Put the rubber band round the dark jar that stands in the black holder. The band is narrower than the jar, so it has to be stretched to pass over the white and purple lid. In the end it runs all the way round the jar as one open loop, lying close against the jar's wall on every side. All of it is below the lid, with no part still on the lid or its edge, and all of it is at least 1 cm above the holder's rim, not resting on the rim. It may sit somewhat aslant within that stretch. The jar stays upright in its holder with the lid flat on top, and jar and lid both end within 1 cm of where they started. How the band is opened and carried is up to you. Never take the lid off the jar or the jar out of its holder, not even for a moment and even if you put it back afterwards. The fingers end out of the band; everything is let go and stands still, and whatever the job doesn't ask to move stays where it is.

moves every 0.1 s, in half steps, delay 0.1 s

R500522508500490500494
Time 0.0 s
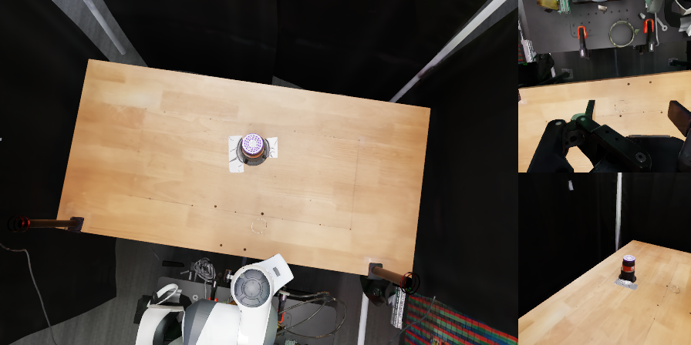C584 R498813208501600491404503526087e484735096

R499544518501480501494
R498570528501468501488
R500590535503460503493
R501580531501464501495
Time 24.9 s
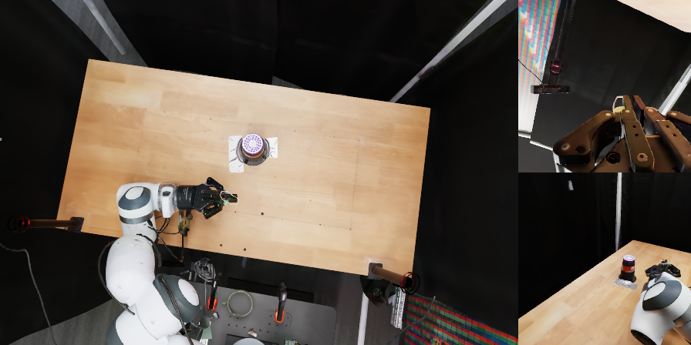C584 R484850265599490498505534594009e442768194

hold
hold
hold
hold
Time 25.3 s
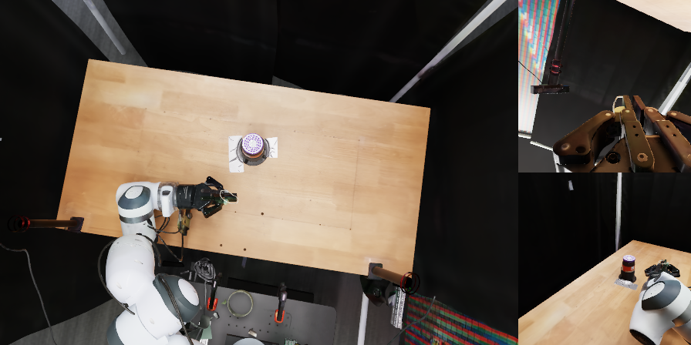C584 R484850265599490498505533594009e442768194

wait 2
R500500497507502501500
R500502497516502504500
R500506497526500508500
R501510496536500512500
R500514494539500514500
R501518493540500518500
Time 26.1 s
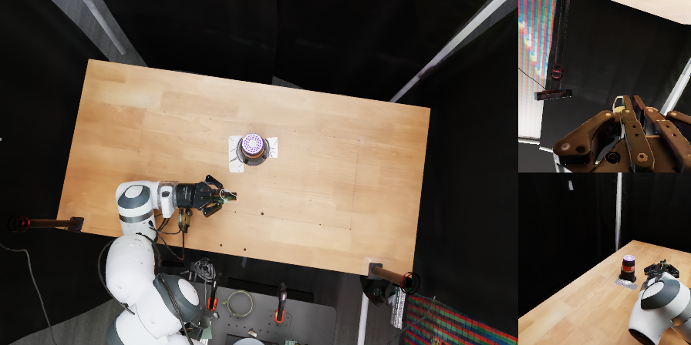C584 R484850266600491498504520598009e442768194

R501516490535500519500
R502512489527500517500
R502508486517502514531
R504506484510502512531
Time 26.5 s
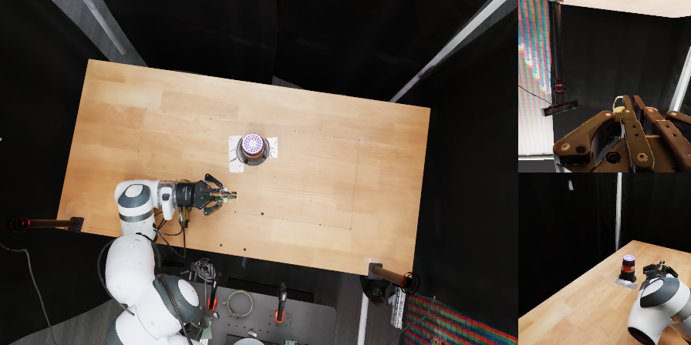C584 R483852267600495499502506600012e442768193

R504504484506502511528
R504504484503502511519
R504504484503502511510
R504502484502502510500
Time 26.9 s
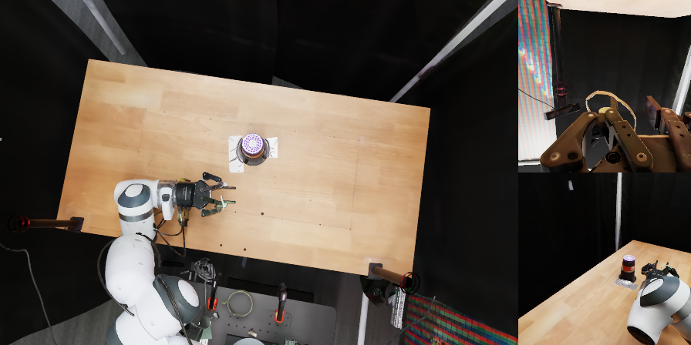C584 R483853266600498498502504600041e443767193

R505500486500502506500
R504500490
R504500496
hold
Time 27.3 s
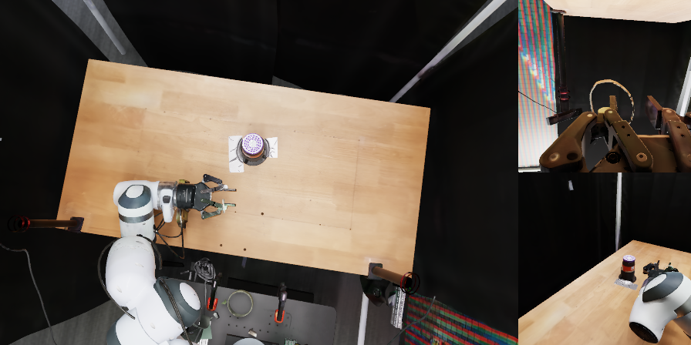C584 R484852265600500497503504600041e444765192

hold
hold
R499500504
R499500504
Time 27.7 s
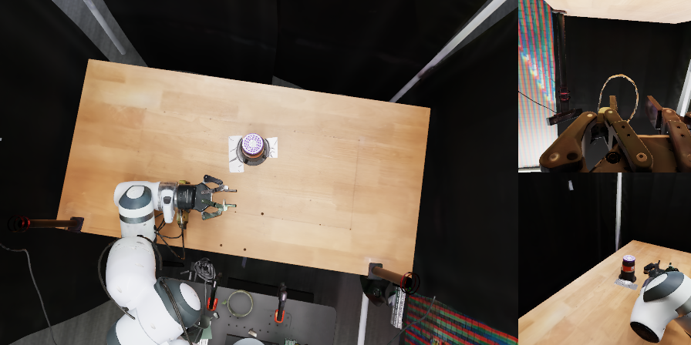C584 R484852265600500497503504600041e444764192

R499500504
R499500504
R499500504
R497500503
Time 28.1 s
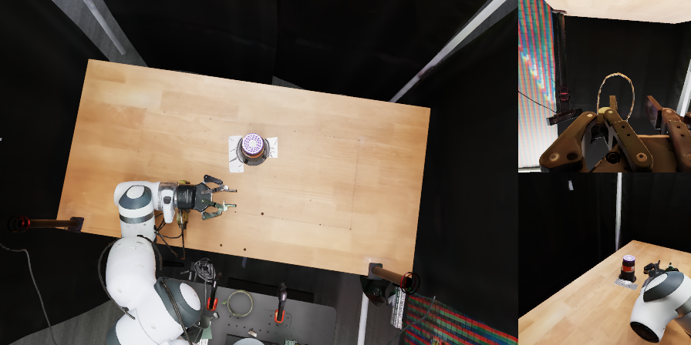C584 R484852265600500497503504600041e444764192

R497502503
R497502503
R497502503
R497502503
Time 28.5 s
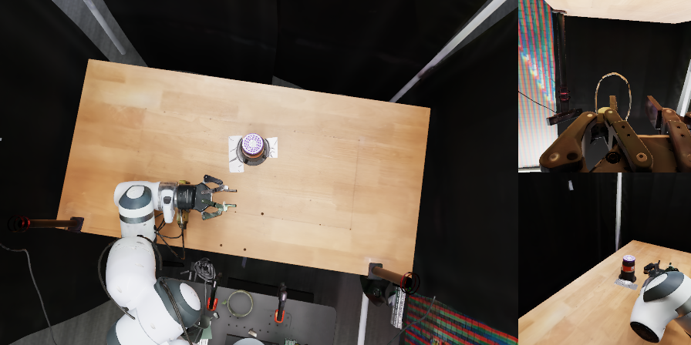C584 R484852265600500497503504600041e444764192

R499502504
R499502504
hold
hold
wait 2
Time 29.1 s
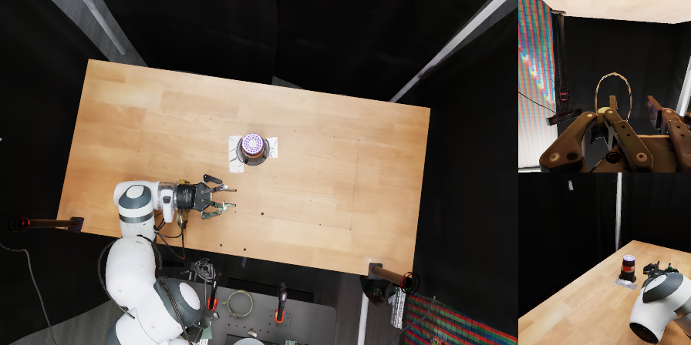C584 R484853265600500497503504600041e443765192

R500496500
R501496499
R501496499
R501496499
R500496497
R500510497500500508500
R500524497501500520500
R500538497501500528500
R501544496501500534500
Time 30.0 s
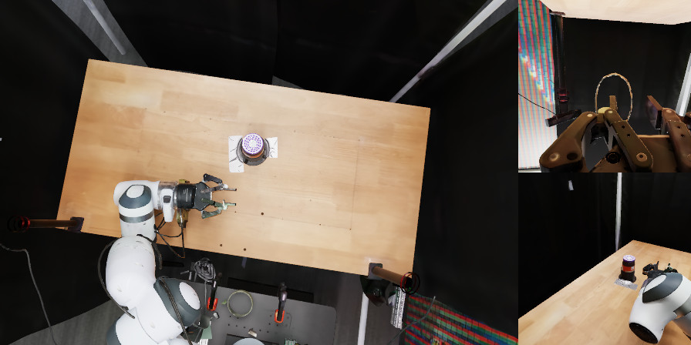C584 R483856266600504498502504600041e444765193

R504538493500502533500
R504532487501502531500
R505530483500502530500
R504528481501502528500
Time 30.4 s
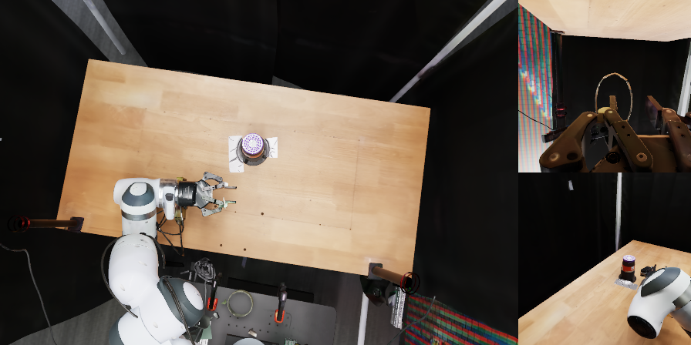C584 R483860268599514498502504600041e446763193

R502522480501500523500
R502522480501500523500
R501522479501502523500
R501522479501502520500
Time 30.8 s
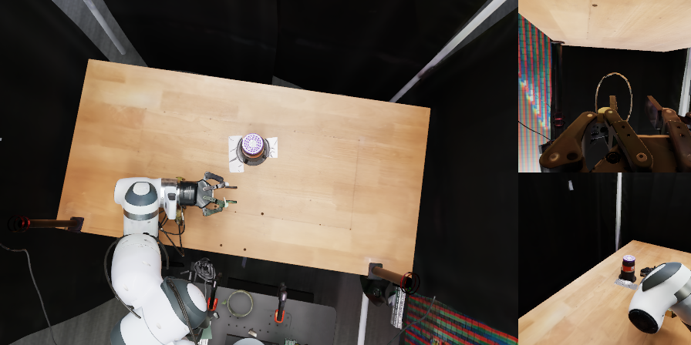C584 R484862268598520498501504600041e447761193

R502518480501502520500e517470488
R502514480457490517500
R502510480414480516500
R502506480377470514500
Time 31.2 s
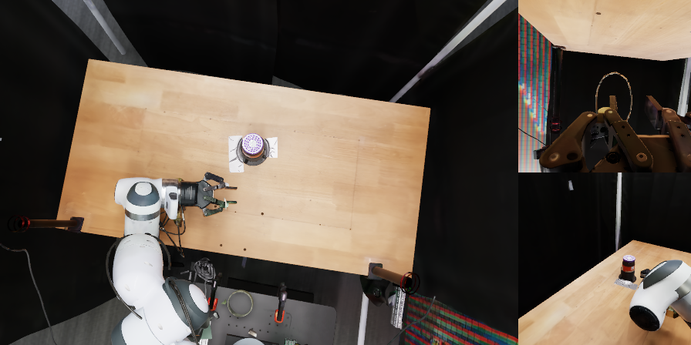C584 R484863267597523498497520598041e448760193

R502506483360466515500
R502504486353462513500
R505498489352460512500
R505492491352458509500
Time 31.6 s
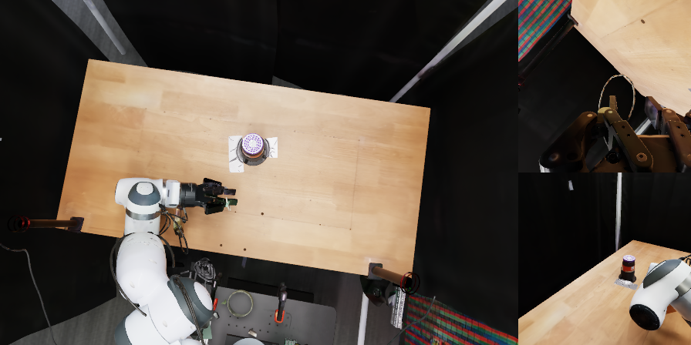C584 R483865266597526497481579559041e451760195

R504488490350456508500
R504486490352456506500
R504486490352456506500
R504486490352456506500
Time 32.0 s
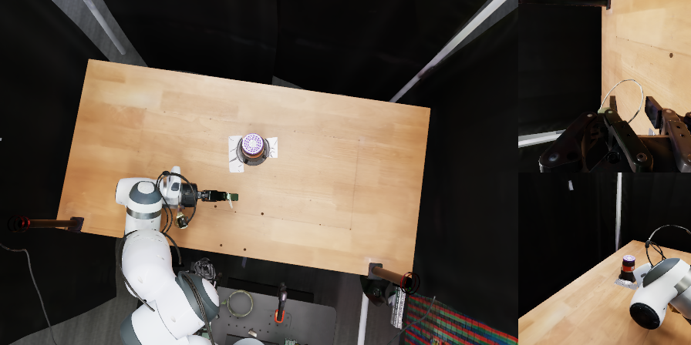C584 R483865266596527497473593474041e454759197

R505486491352456506500
R504486493352456506500
R504486493352456506500
R504486493352456506500
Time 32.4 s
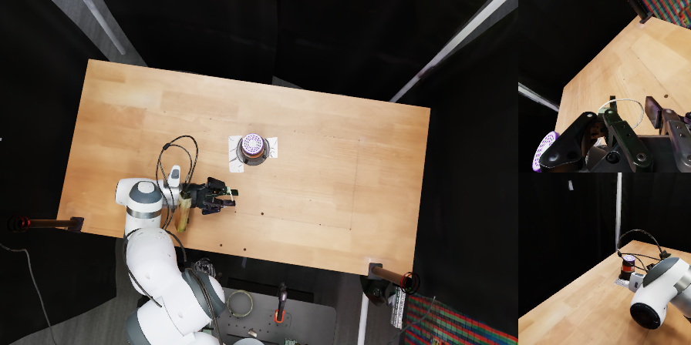C584 R483865266596527496484546413041e457759198

R504486496352456506500
R504486496442480503500
R503486497531506499500
R501486496600526498500
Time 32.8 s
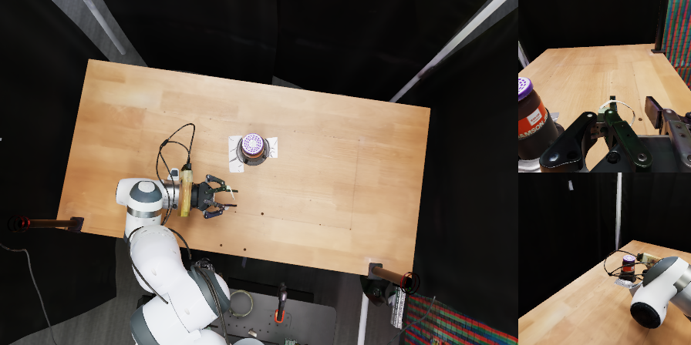C584 R484865266596527496492513401041e459759199

R501488496634536497500
R500488494646538497500
R498492493612528498500
R497496492615530500500
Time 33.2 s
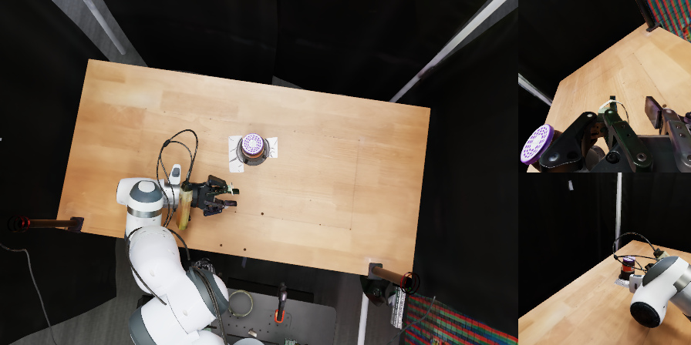C584 R484863266597524497480573435041e457759198

R495500490626534503500
R498504490644538504500
R498504490608528505500
R497504489567516505500
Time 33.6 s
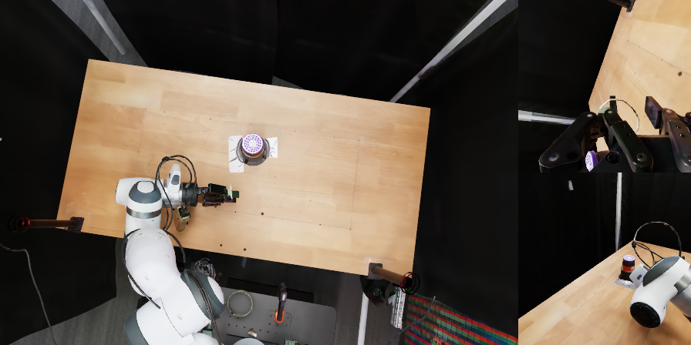C584 R484863267597525497475596486041e456759197

R498504487533508506500
R500506486516504507500
R500506486510502507500
R500506486507502507500
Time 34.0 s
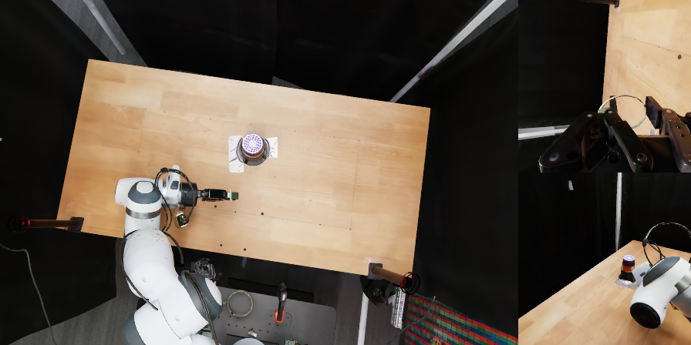C584 R484863267597525497475597499041e455758196

R501504487504502507500
R500498489
R501496493
R501496496
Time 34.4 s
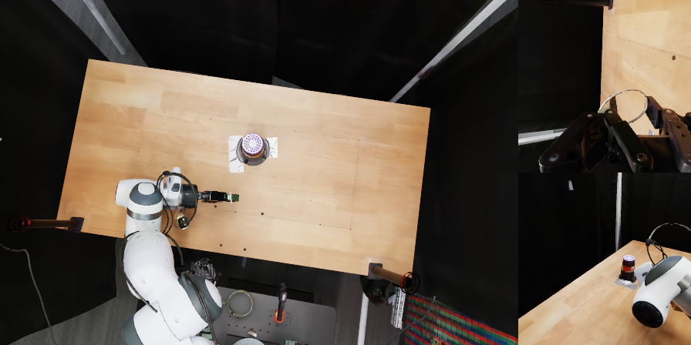C584 R484864265596528497472596501041e455757195

hold
hold
hold
R500502503
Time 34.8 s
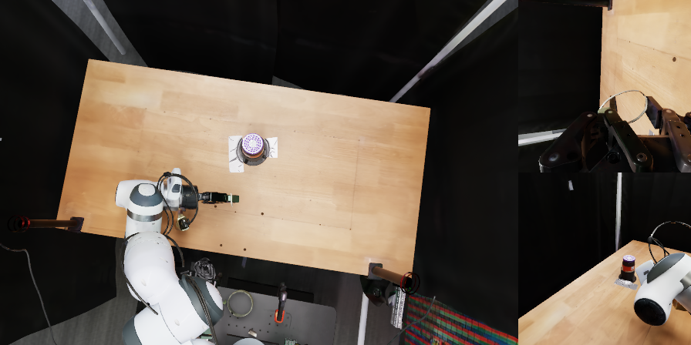C584 R484863265596528497472596501041e456756195

R499502504
R499502504
R499502504
R499502504
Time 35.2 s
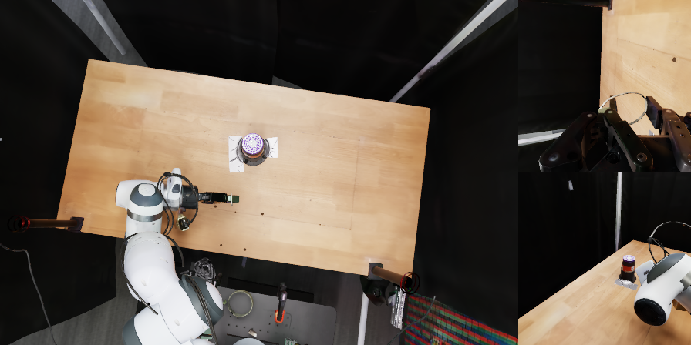C584 R484863265596528497472596501041e455756195

R499502504
R499502504
R499502504
R499502504
R499502504
R499502504
R499502504
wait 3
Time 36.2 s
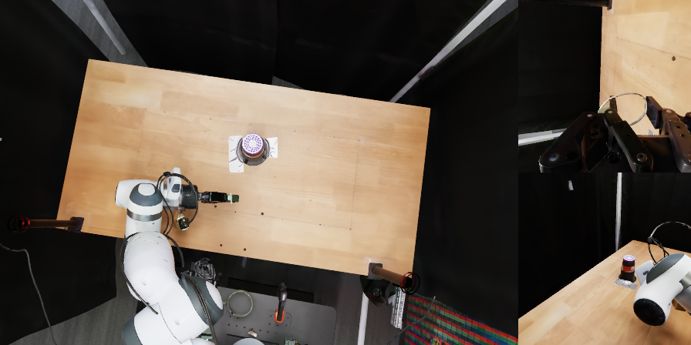C584 R484864265596528497472596501041e455756195

hold
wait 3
R501510499
R501522499
R501538499
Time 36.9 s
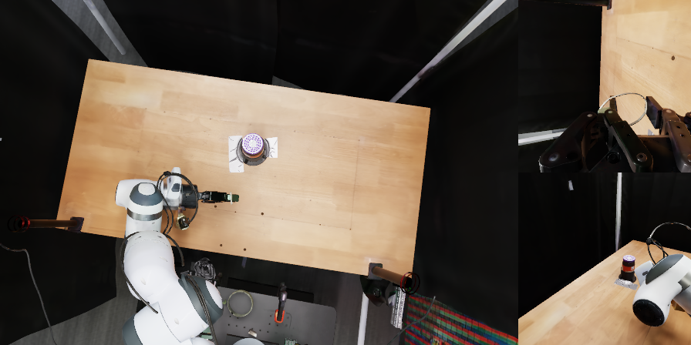C584 R484865265596528497472596500041e455758196

R500550500
R499550501
R497548503
R499542504
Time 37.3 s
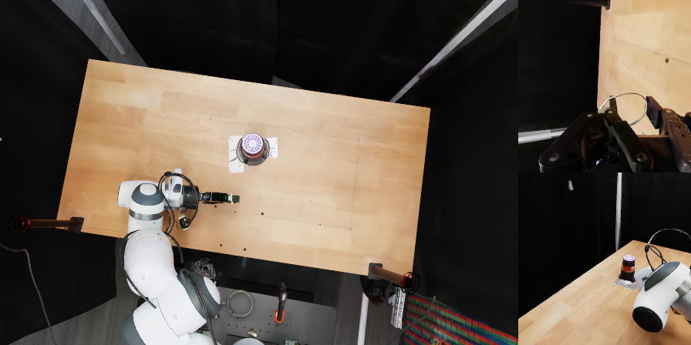C584 R484870265596527497473596498041e454761197

R497536506
R499532504
R497530503
R499528501
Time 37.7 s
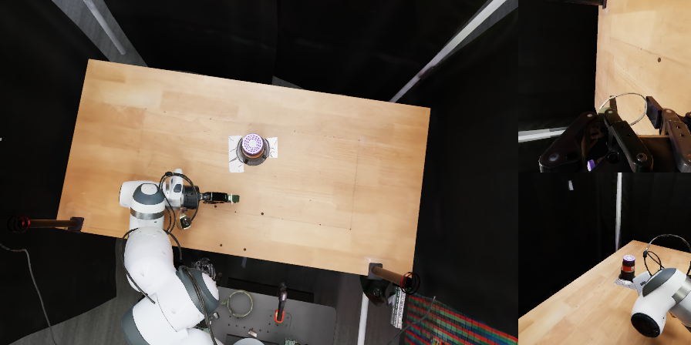C584 R484874265596526497474596498041e452764199

R499530501
R500526500
R500520500461488504500
R500516500414476504500
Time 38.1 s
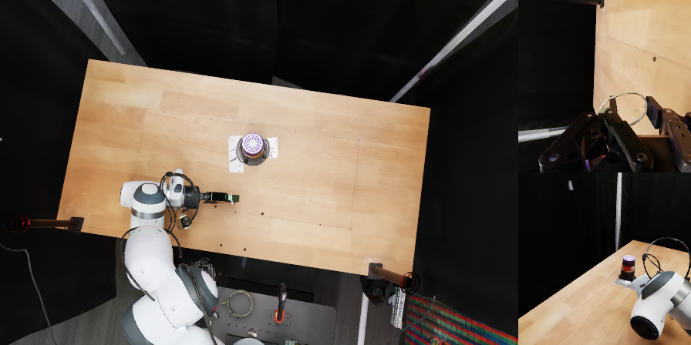C584 R484876265596526497474596488041e453766200

R499512501377466505500
R499506504360460506500
R500500506353456505500
R502496504349454504500
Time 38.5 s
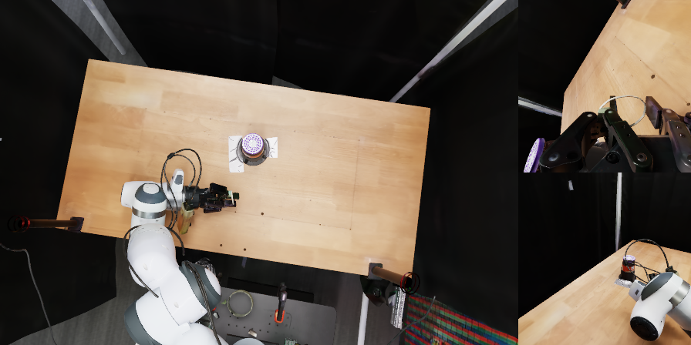C584 R484878265596528497477571433041e454766201

R502494504352454504500
R500492503390466501500
R500492503390466501500
R499490504472488498500
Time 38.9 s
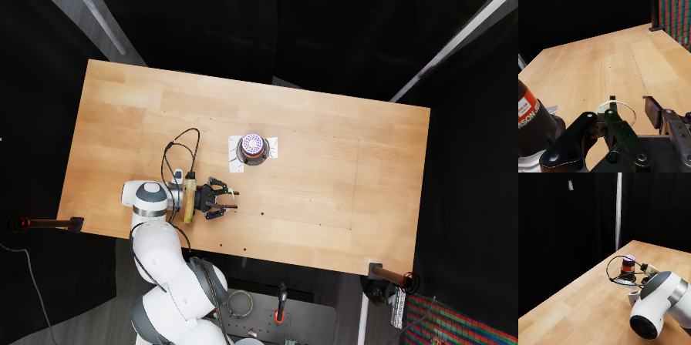C584 R484878265596529496492513401041e457766203

R499492504545510496500
R499492504606528492500
R500494503637536491500
R499494501650540492500
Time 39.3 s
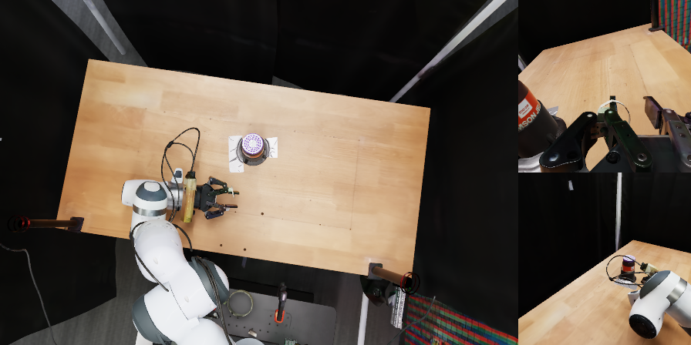C584 R484877266596527496483549415041e457766203

R496498499657542493500
R494502497660544496500
R494504497657542496500
R496506496617532498500
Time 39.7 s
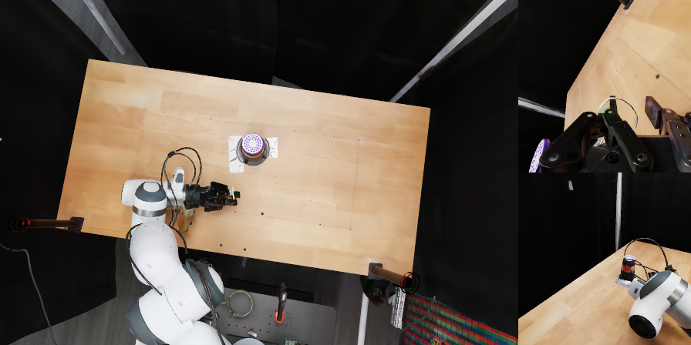C584 R484877266596526497473593476041e454766201

R496506496574518500500
R496508496537508502500
R498508496520504502500
R500506494511502502500
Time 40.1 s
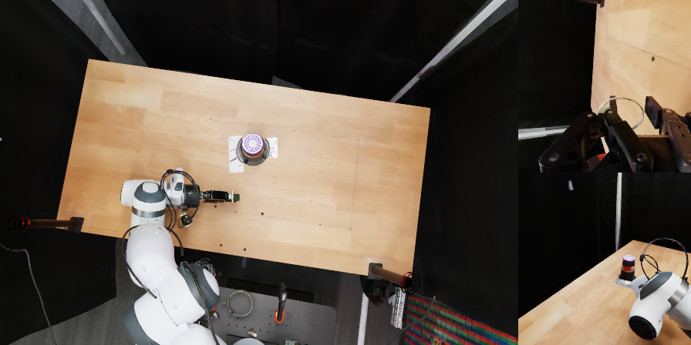C584 R484877266596527497473596498041e453766201

R500506494509502503500
R498506493
R498504493
R500502494
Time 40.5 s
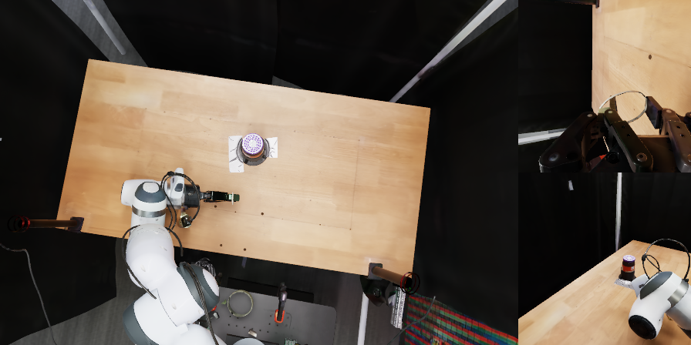C584 R483878266596528497473596501041e452766200

R501500496
R503498497
hold
hold
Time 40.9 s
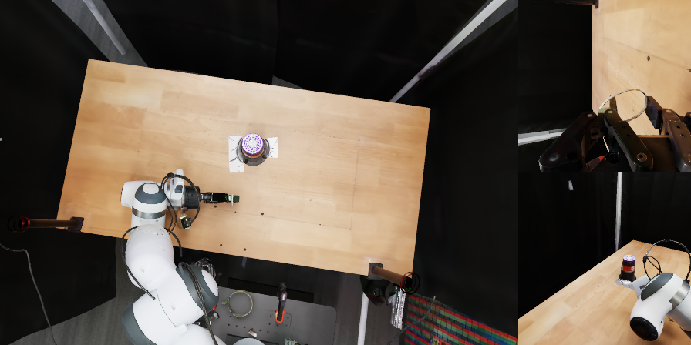C584 R484878265596527497473596501041e452766200

hold
hold
hold
hold
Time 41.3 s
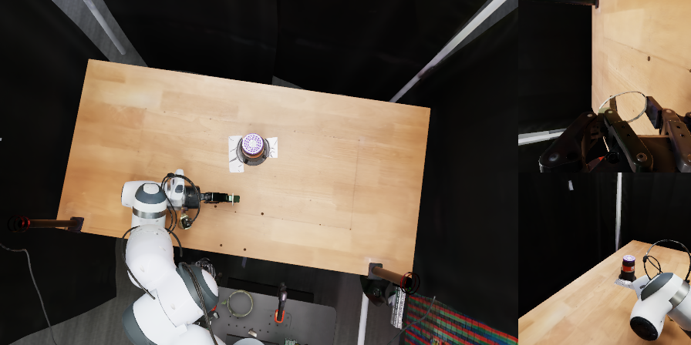C584 R484878265596527497473596501041e452766200

hold
hold
hold
hold
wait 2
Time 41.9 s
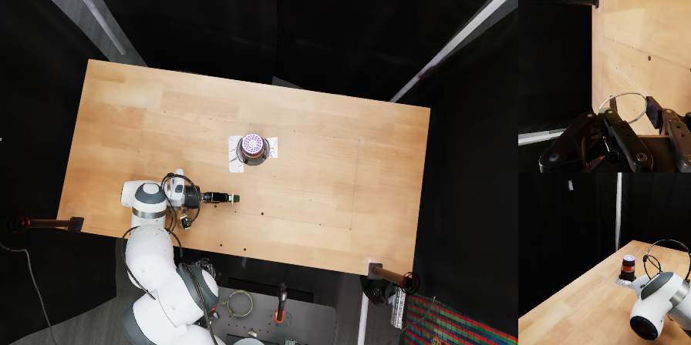C584 R484877265596527497473596501041e452766200

hold
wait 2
R500508500499500504500
R500514497500500508500
R500518497499500513500
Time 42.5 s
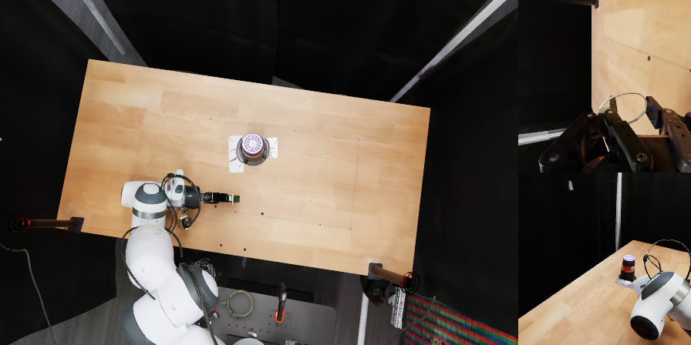C584 R483879265596529498471596501041e453765200

R501516496499500513500
R504514496499502513500
R504512496500502511500
R504510496499502510500
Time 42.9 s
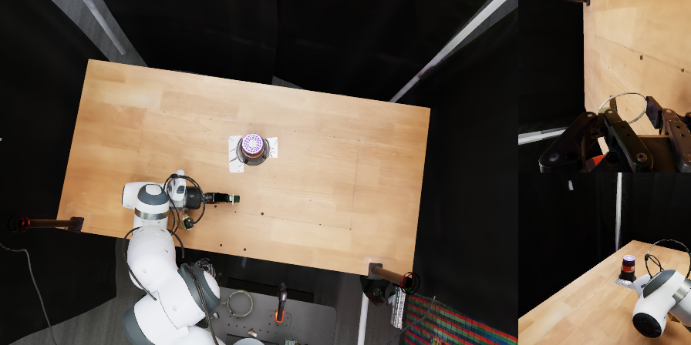C584 R484880265594534499466594501041e453764200

R501508496499502510500
R500508494500502508500
R500506494499502507500
R501504496499504507500
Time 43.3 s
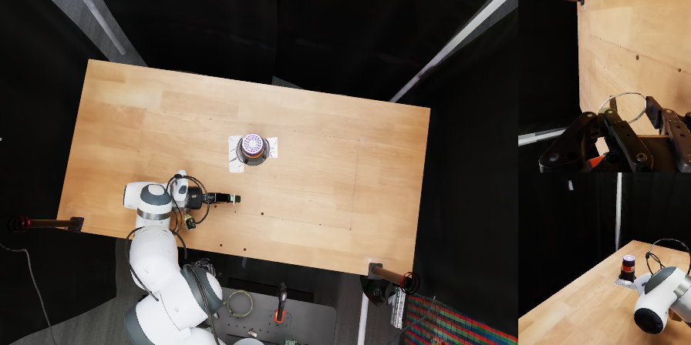C584 R484881265593537499463593501041e455763200

R501504496456486506500
R500504497412468506500
R501502499380452505500
R504498501366444503500
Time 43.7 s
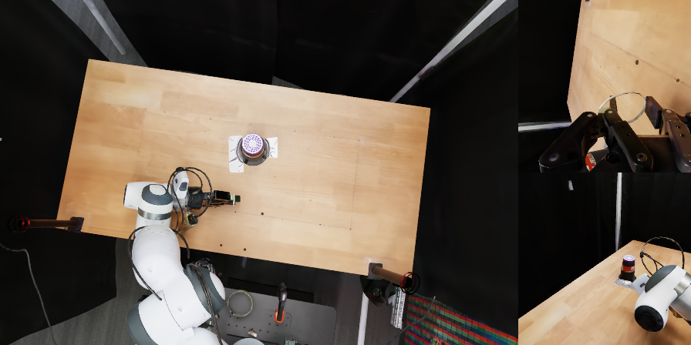C584 R483883264591541497462582458041e457762201

R506494505360438500500
R507490507357434498500
R507488507440472493500
R506486505525510491500
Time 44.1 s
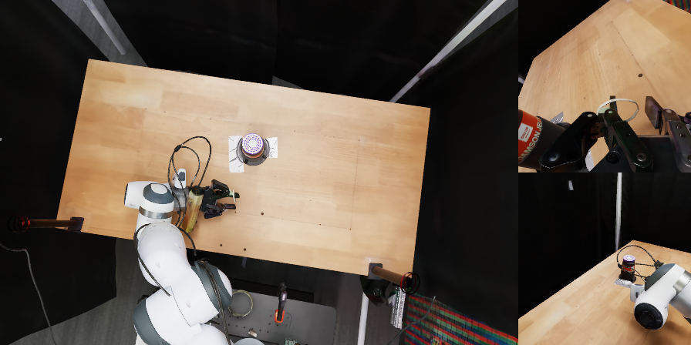C584 R483883264591542496475547415041e460762202

R506486505592538490500
R506486505623552489500
R506488505640558488500
R503492503645562491500
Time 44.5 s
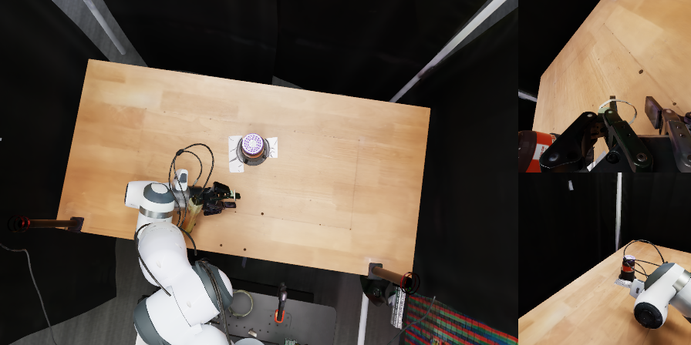C584 R484882265591540497462584462041e459762201

R499496501606544492500
R499498501565528495500
R500498500531514496500
R501500501516506498500
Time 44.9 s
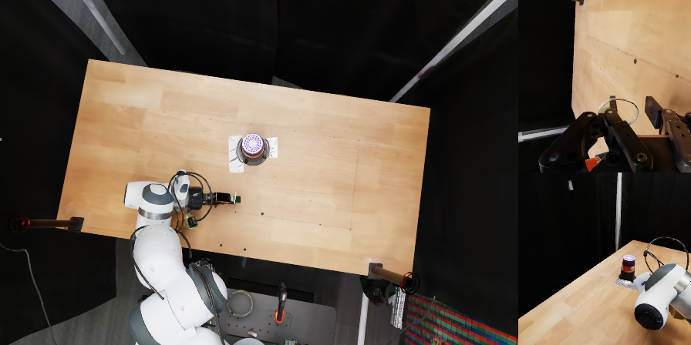C584 R483882264592540497460592497041e457761200

R503500503508504497500
R502500504507502498500
hold
hold
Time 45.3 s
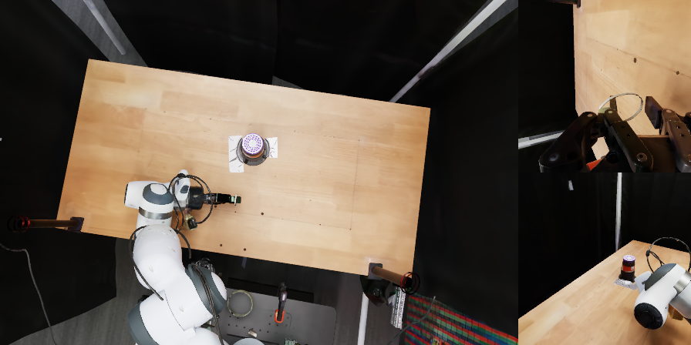C584 R484881265592540497460592501041e457761200

hold
hold
hold
R501504499
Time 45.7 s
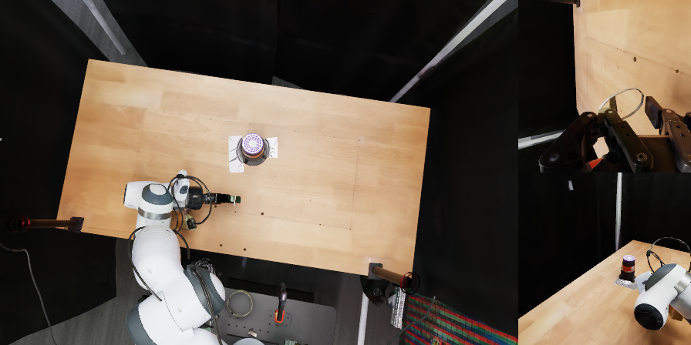C584 R484881265592539498461592501041e456761200

R501504499
R500504500
hold
hold
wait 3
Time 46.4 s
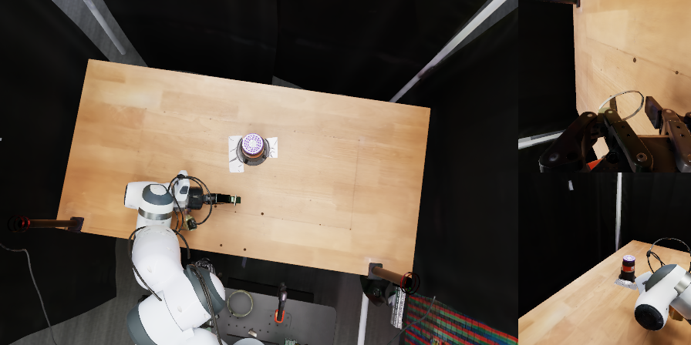C584 R484882265592539498461592501041e456762200

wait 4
R500504503500500506500
R500508503500500511500
R501508501501500517500
R504506498499502518500
R508500494498502520500
